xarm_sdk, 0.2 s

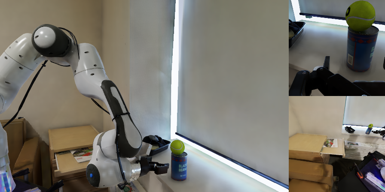R 390 -514 142, 94 -26 -22, -27 -96 0, 90. Camera -381 -818 529, 89 44 -12, 44 -90 1
arm.set_servo_cartesian([389.9, -514.1, 142.3, -179.0, -77.6, -16.5])
arm.set_gripper_position(850)

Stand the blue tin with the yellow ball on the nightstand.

arm.set_servo_cartesian([415.3, -548.5, 123.9, -179.2, -77.1, -16.2])
